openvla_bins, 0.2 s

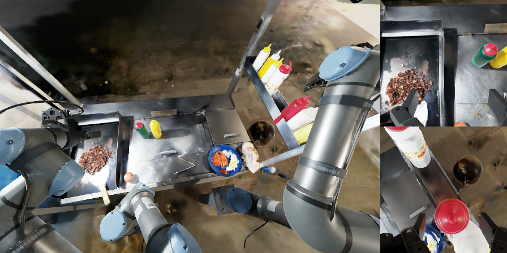R 545 -151 575, 5 18 98, 93 36 -11, 70. L -451 36 580, -16 -2 99, 98 -9 15, 88. Camera 982, 8 -47 -88

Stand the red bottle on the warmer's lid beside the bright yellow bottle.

128 133 135 128 127 125 204 128 128 128 128 128 128 255
